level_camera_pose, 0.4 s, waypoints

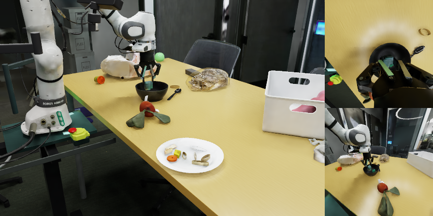R -78 454 1427, 0 100 0, 97 0 25, 40. Camera 540, 0 39 92, 100 1 0
R481614607500600500597500525040

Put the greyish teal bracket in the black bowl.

R480624607500600500597500523000
